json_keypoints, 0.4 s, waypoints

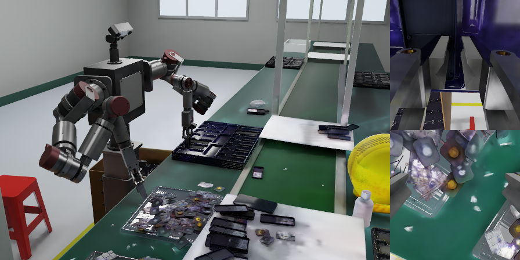R 318 -476 93, 32 -2 -95, 60 -77 22, 83. L 210 266 -3, 0 0 -100, 1 -100 0, 12. Camera 937 -1617 820, -32 88 -34, 94 34 0
{"right": {"points": [280.1, -473.8, 206.7, 287.1, -436.8, 81.8, 348.9, -515.6, 104.0]}, "left": {"points": [210.2, 266.1, 116.8, 210.4, 250.0, -3.2, 210.2, 282.2, -3.2]}}

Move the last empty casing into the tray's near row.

{"right": {"points": [279.9, -473.9, 206.6, 287.1, -436.8, 81.6, 348.8, -515.7, 103.9]}, "left": {"points": [211.3, 265.0, 150.2, 211.6, 247.9, 30.2, 211.6, 281.7, 30.1]}}
